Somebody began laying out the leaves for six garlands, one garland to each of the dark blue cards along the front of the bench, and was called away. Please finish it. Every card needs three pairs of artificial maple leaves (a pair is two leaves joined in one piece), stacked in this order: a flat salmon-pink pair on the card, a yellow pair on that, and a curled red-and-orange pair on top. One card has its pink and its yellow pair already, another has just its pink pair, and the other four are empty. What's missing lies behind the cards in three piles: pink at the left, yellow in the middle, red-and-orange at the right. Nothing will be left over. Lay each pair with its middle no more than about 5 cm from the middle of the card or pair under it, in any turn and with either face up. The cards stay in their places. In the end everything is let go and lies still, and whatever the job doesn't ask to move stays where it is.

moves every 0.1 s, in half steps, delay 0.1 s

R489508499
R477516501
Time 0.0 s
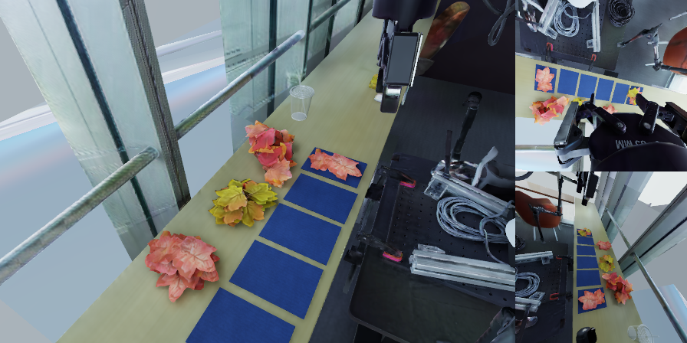C543 R550562351504598481475482405090e664477341

R453534501
R432548500
R428548499500500503500
R418550499
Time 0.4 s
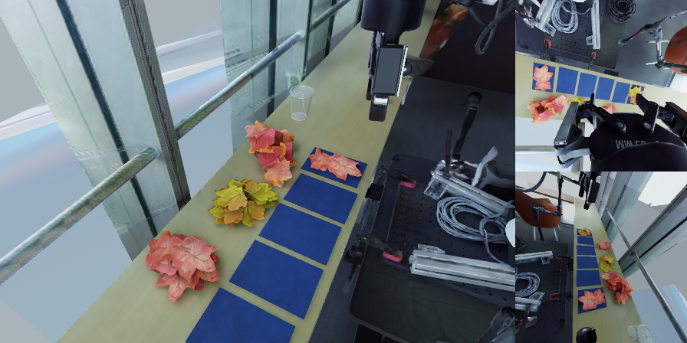C543 R546566352503598481475482405090e660477342

R412550499501500504500
R406550501
R423538500
R422540501503500503500
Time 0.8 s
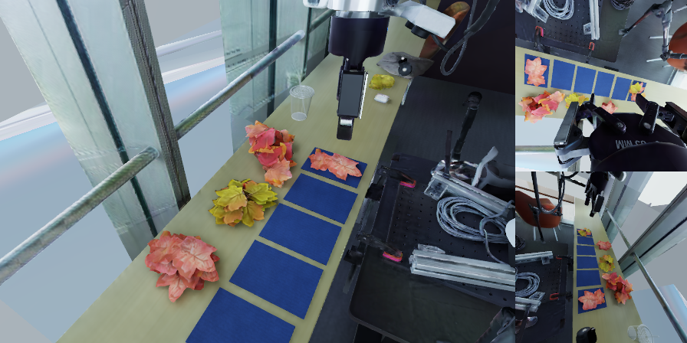C543 R536575351502598481476482405090e649477345

R418544502504502505500
R410548503505502506500
R426540503504502505500
R423542503
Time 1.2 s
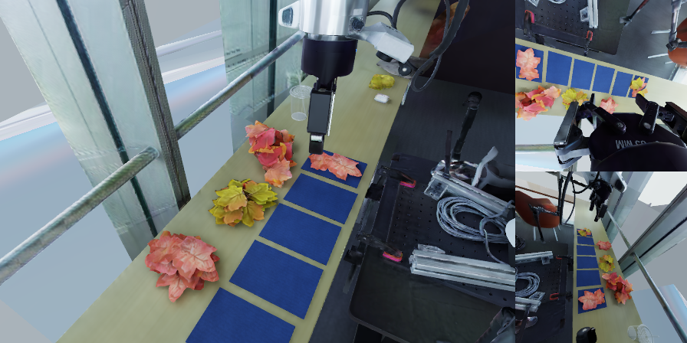C543 R527581351500598481476481405090e639478348

R419544504504500505500
R409550504502500506500
R423540503
R420544502504502505500
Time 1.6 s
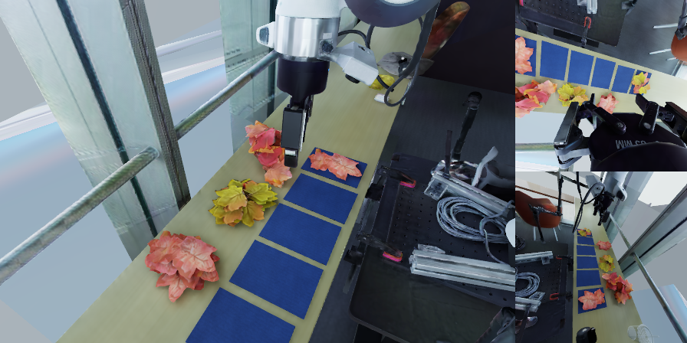C543 R517588352498598481476481405090e630481350

R416546504504502505500
R408550503505502506500
R422542501
R419546501
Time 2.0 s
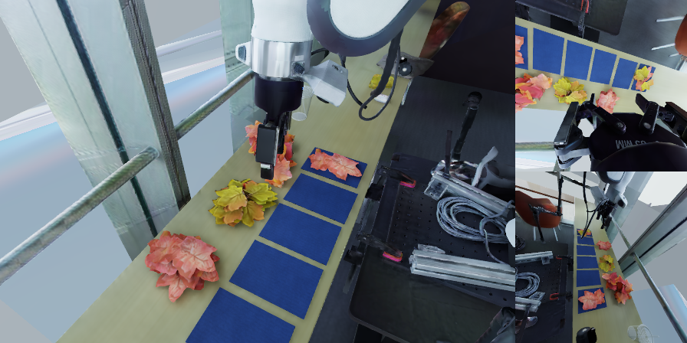C543 R508596352496598482476482405090e621485353

R415548502502500506500
R406550504502500506500
R422542504
R419544504502502506500
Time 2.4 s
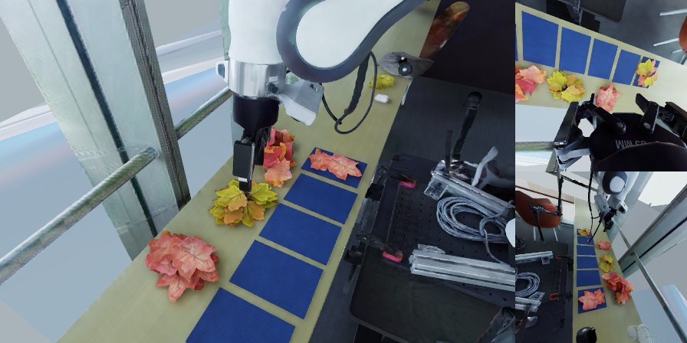C543 R498603352494598482477481404090e611490355

R415548505502502506500
R406552504504502507500
R422542504504502505500
R417546505504502505500
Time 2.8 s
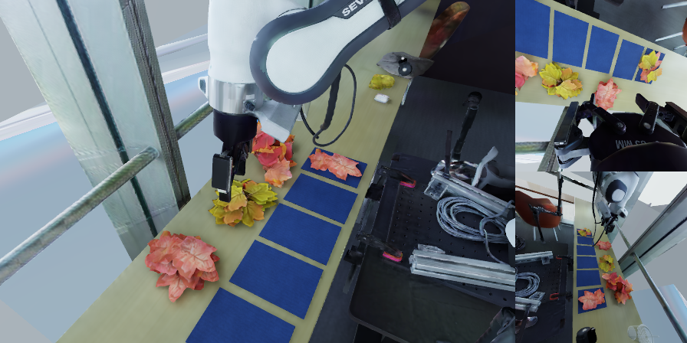C543 R489610352492598482477481405090e603497356

R413548506504502505500
R404552508504502507500
R418544509505502506500
R417548511505502506500
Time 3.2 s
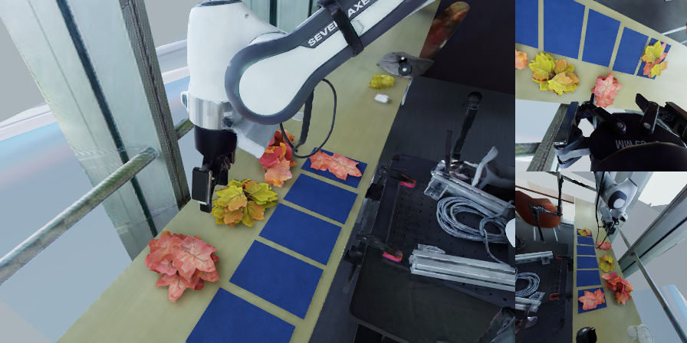C543 R480617351490598482477481405090e595505357

R411550510505502506500
R403554510504502507500
R421542510505502506500
R423544511504502505500
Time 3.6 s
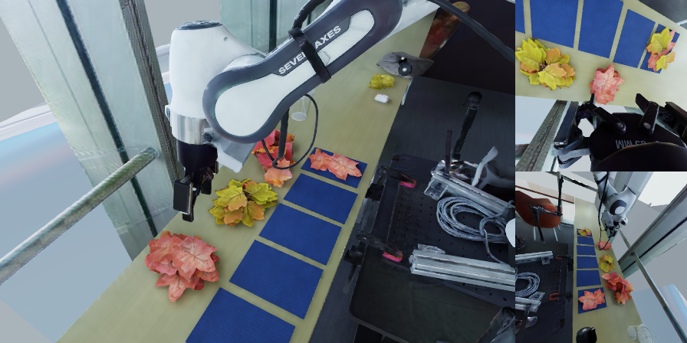C543 R470624352488598483477480405090e588514357

R427540510505500503500
R428536509505500503500
R444528508
R452524509
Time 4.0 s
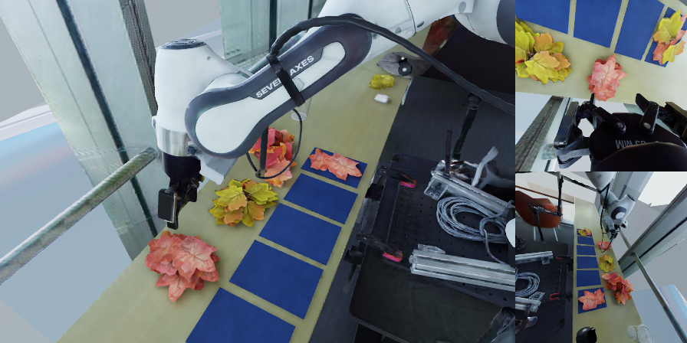C543 R461630352486597483478480405090e583524357

R458520510
R461516510
R464514510
R468512509
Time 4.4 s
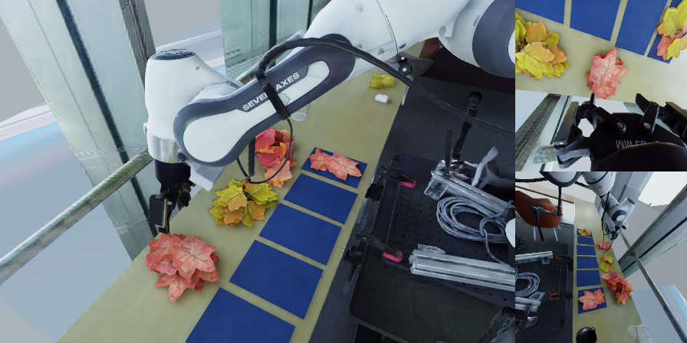C543 R457633352485597483478480404090e580532357

R471512509
R474512509
R475510508
R478508508
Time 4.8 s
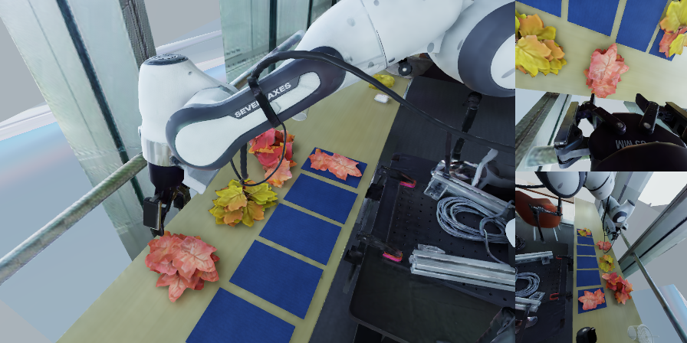C543 R454635352485597483478480404090e578537356

R484504509
R487502509
R492500509
R494498508
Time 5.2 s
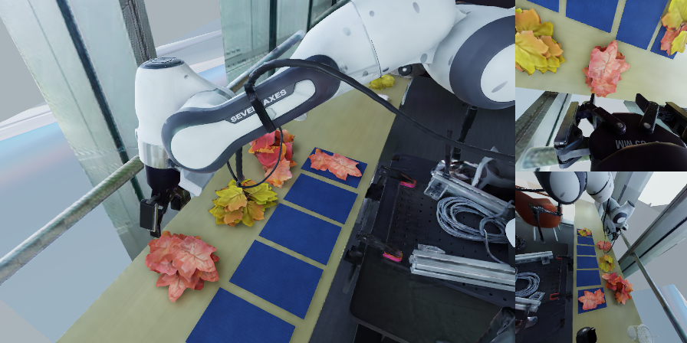C543 R452636352485597483478480405090e577541356

R495498510
R497496508
R498498507
R498498504
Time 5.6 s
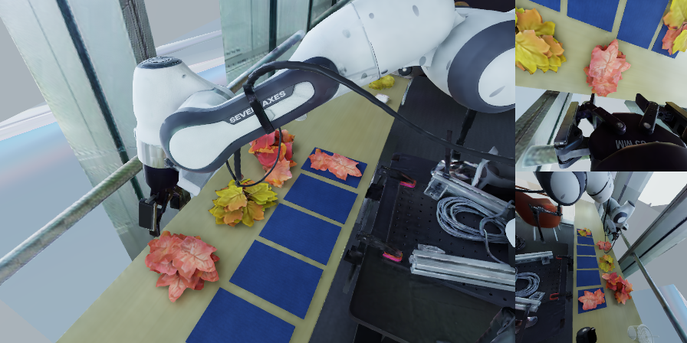C543 R451636353486598484478481404090e577542356

hold
hold
hold
hold
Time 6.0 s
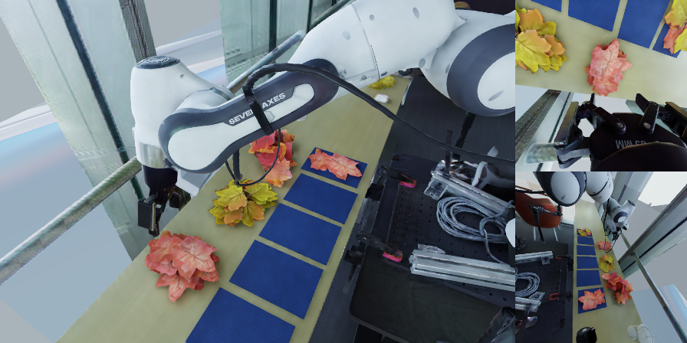C543 R451636353486598485478482404090e576543355

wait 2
R511502491499506498500
R521506485499510496500
R536512472499524490500
R550514463500536484500
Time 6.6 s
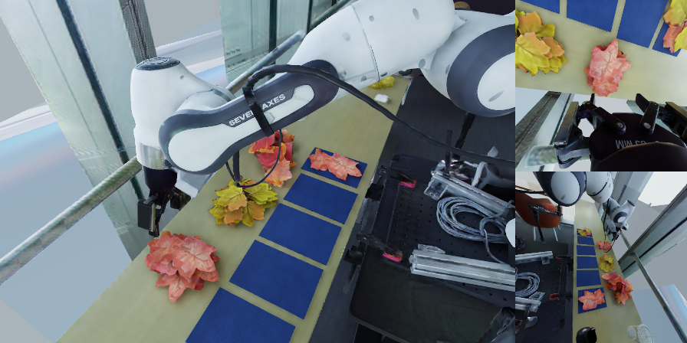C543 R452637352486598485474482405090e576543355

R558514460499546480500
R564512458500550479500
R567512461499552477500
R568514463499552477500
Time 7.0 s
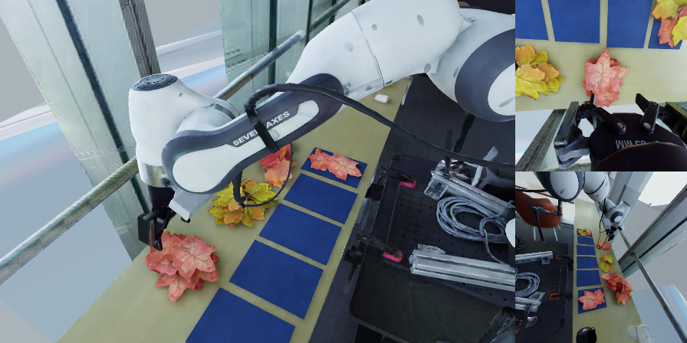C543 R457641346492599489453486413090e576542351

R568520465499554477500
R565526468500554476500
R557538472500550479500
R549548474500544482500
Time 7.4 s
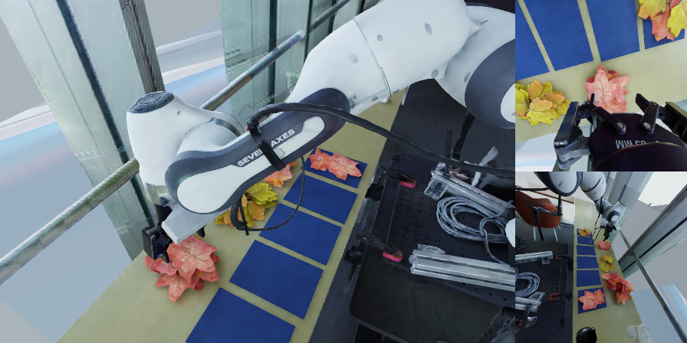C543 R464646341500600492431494428090e576541347

R534540481500530487500
R524546488496518493500
R515546490496510495500
R509540492496506498500
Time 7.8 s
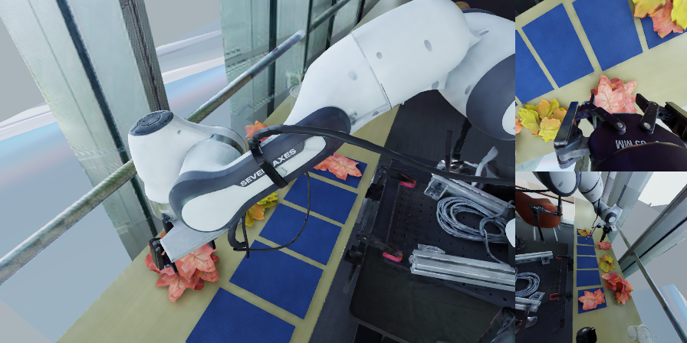C543 R468652339505600493421500439090e576542345

R503536492496504501500
R497532490494502502500
R494528490494502502500
R492526488495502504500
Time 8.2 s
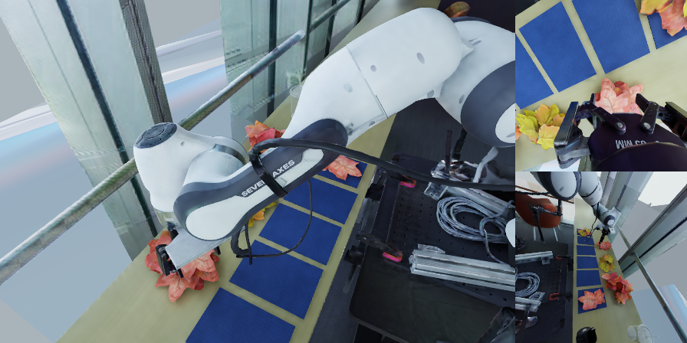C543 R470658339507600493420501439090e576545345

R492526488495502504500
R492524488495502504500
R491522489495502504500
R492522491495502504500
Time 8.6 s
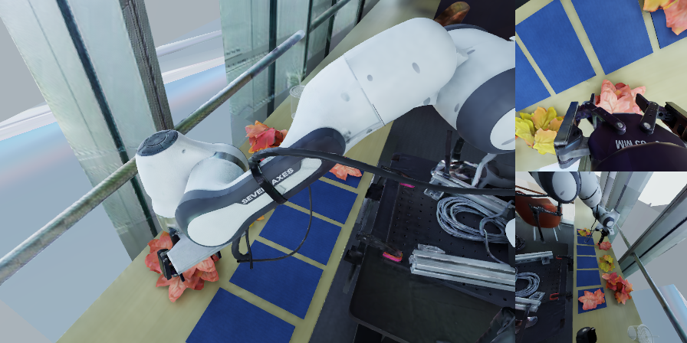C543 R471661339507600493421502439090e575547345

R491516492494502505500
R491512492494502505500
R491508492495502504500
R492504491495502504500
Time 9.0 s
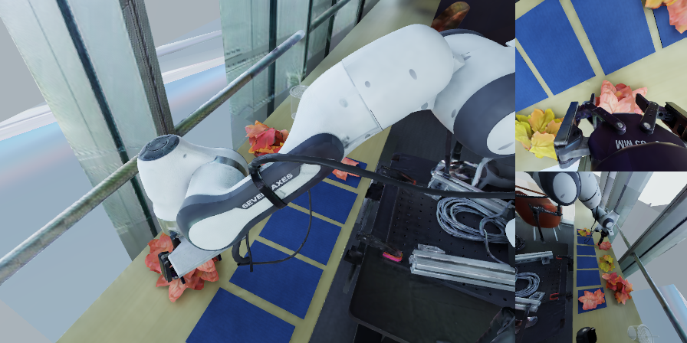C543 R470663339507600493421501439090e575549345

R492504491495502504500
R493504492495502504500
R495504494
R497504497
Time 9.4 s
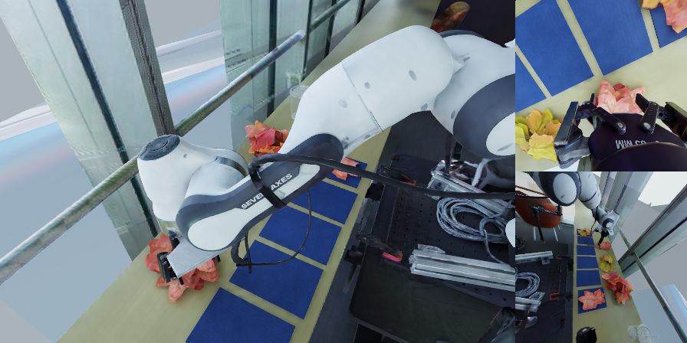C543 R470663338506600492420500440090e575549345

hold
hold
hold
hold
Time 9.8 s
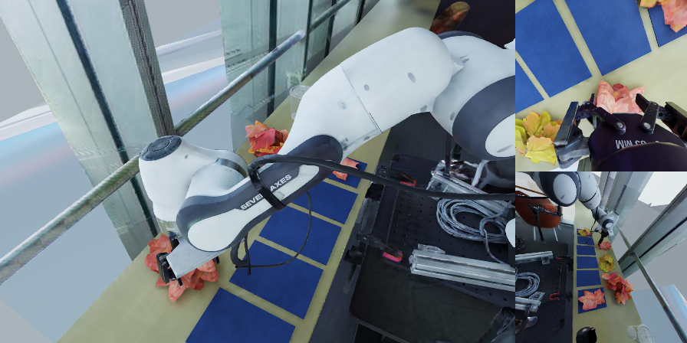C543 R469663338505600491420499441090e575549345

hold
hold
hold
hold
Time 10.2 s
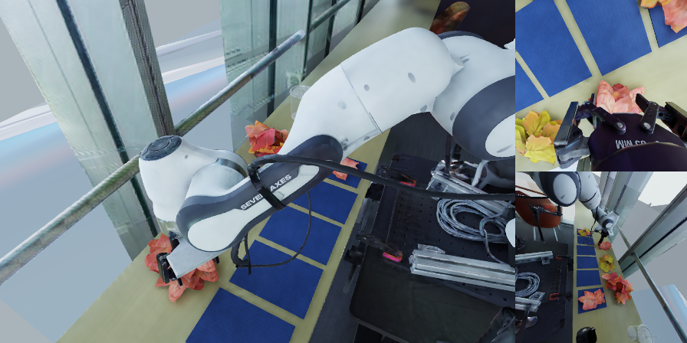C543 R469663338505600491420499440090e575550345

hold
R503498500499500498460
R503498500499500498460
R503498500499500498462
R503498500500500500472
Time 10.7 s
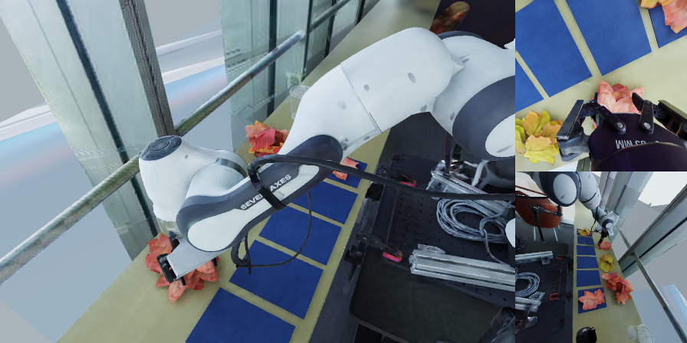C543 R469663338505599491420499440076e575549345

R503498500500500500476
R503498500499500498476
R503498500499500498476
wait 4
R503492500
R503486500
R503468500
R503450500
R506422498
